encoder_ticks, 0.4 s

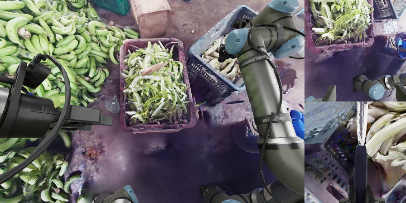R joints -87 -120 -55 -92 100 13, 720 -357 311, 5 15 -99, -17 -97 -16, 16. L joints -63 -80 -66 -147 57 34, 359 169 570, 0 -64 -77, 0 -77 64, 87. Camera 292 53 925, 32 -5 -95, -6 -100 3
1057,681,1417,1001,3184,2192,16,1332,1140,1303,380,2691,2436,87

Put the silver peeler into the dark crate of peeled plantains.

992,625,1452,993,3173,2129,0,1332,1140,1303,380,2691,2436,88
